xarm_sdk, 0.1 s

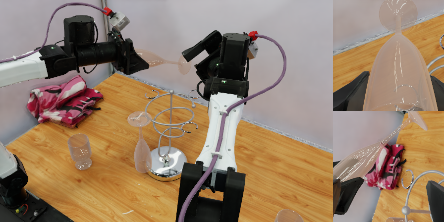R 428 -61 394, 72 67 -18, 28 -51 -81, 87. L 414 119 364, 88 -46 -12, -46 -89 1, 56. Camera -237 -397 820, 66 43 -62, 55 -84 0
right.set_servo_cartesian([427.7, -61.3, 394.4, -102.2, -33.8, -40.0])
right.set_gripper_position(795)
left.set_servo_cartesian([413.5, 119.0, 363.8, 175.6, -82.9, -22.9])
left.set_gripper_position(506)

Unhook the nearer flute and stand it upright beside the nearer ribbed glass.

right.set_servo_cartesian([396.3, -60.2, 362.0, -123.3, -53.8, -23.6])
right.set_gripper_position(847)
left.set_servo_cartesian([377.5, 194.7, 327.0, 184.1, -65.7, -21.0])
left.set_gripper_position(360)
